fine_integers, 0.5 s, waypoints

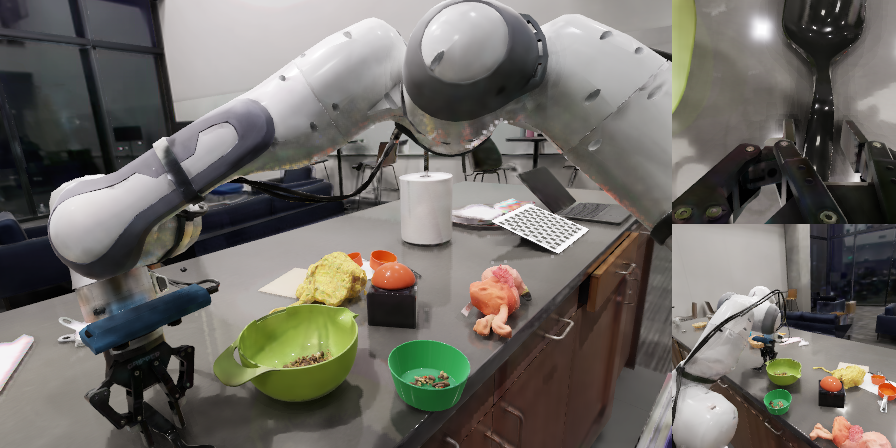R 524 401 17, -30 -4 -95, -11 99 -1, 39. Camera 34 493 401, 73 -63 -26, -67 -74 -6
52396,40120,1666,1542,-28309,398,3921

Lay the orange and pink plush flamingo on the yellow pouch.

52122,39631,7525,1018,-28411,325,3977
